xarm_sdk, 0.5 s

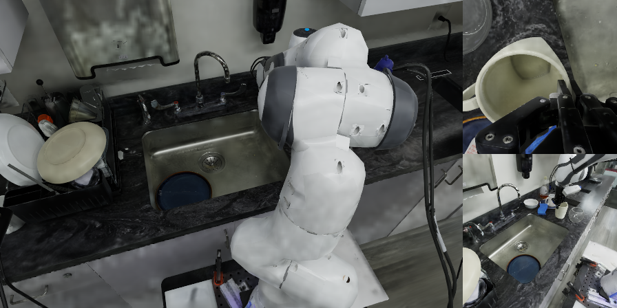R 514 -241 132, 3 -6 -100, 32 95 -5, 6. Camera -179 170 868, 62 -17 -76, -26 -97 0
arm.set_servo_cartesian([514.4, -240.8, 132.5, -177.2, 3.0, 161.6])
arm.set_gripper_position(59)

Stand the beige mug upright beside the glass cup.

arm.set_servo_cartesian([522.1, -252.1, 104.7, -176.1, 4.1, 161.8])
arm.set_gripper_position(4)
